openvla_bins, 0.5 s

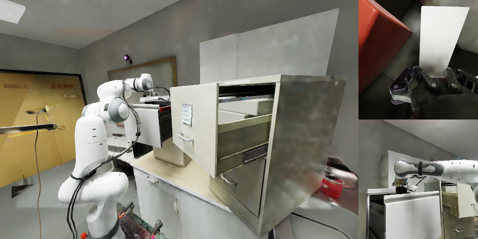R -239 -19 1071, 5 96 27, -99 9 -13, 56. Camera 734, -5 -97 -23

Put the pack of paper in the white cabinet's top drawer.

120 74 116 141 124 124 229
